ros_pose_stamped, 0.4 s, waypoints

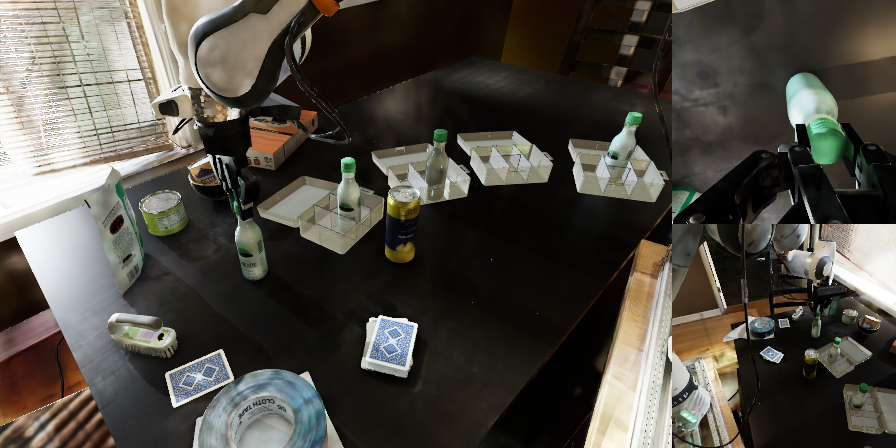R 675 135 151, 0 0 -100, -96 27 0, 28. Camera 195 495 546, 49 -63 -60, -80 -60 -3
pose: {position: {x: 0.6755, y: 0.1351, z: 0.1514}, orientation: {x: 0.606, y: -0.795, z: 0.000, w: 0.001}}
gripper: {position: 0.0279}

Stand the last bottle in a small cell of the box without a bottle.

pose: {position: {x: 0.6740, y: 0.1353, z: 0.1536}, orientation: {x: 0.606, y: -0.796, z: 0.002, w: 0.002}}
gripper: {position: 0.0000}
